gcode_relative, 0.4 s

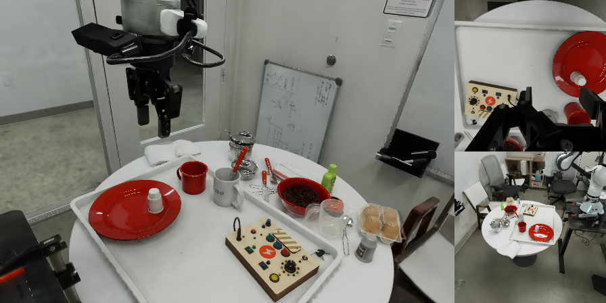R 413 57 359, -5 2 -100, -3 100 2, 60. Camera 162 -377 590, 63 60 -50, 71 -70 5

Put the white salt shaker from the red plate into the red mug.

G91 G1 X12.6 Y27.7 Z-35.9 A-0.4 B-0.7 C0.2 S59.9
